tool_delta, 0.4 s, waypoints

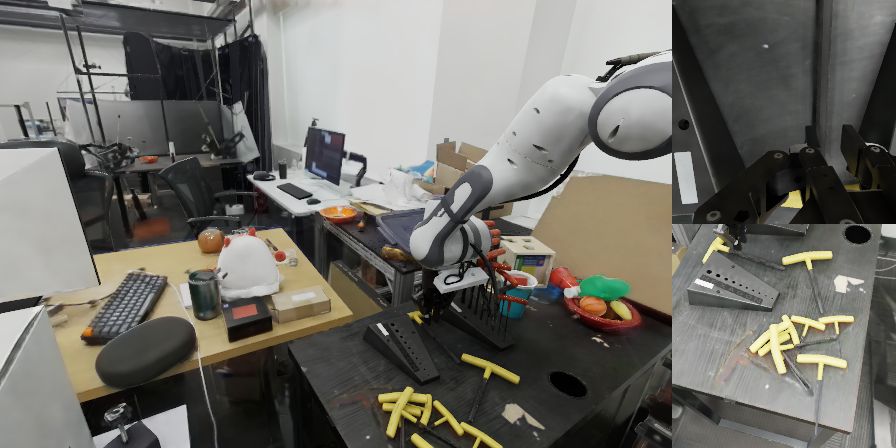R 268 567 744, 2 100 -4, -94 0 -35, 23. Camera 618, 0 36 93, 100 -1 0

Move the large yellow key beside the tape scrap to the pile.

R497499540500499500501
